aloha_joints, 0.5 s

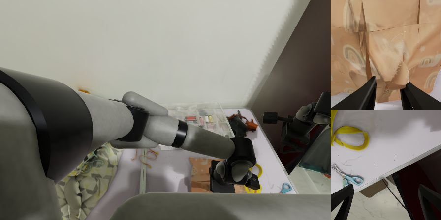R joints -35 80 -51 -110 10 43 -50, 409 -389 141, 0 0 -100, 87 -50 0, 83. L joints -47 -7 -96 -87 44 74 -2, 273 -121 66, -1 1 -100, -99 15 1, 30. Torso joints 645. Base. Camera 65 61 665, 70 0 -72, 1 -100 1
[-0.819, -0.116, -1.679, -1.521, 0.760, 1.289, -0.033, 0.33, -0.611, 1.395, -0.892, -1.922, 0.171, 0.743, -0.879, 0.92, 0.645, 0.000, 0.000, 0.000]

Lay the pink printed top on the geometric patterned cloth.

[-0.827, -0.117, -1.673, -1.525, 0.765, 1.297, -0.037, 0.00, -0.611, 1.395, -0.892, -1.922, 0.171, 0.743, -0.879, 0.94, 0.645, 0.000, 0.000, 0.000]
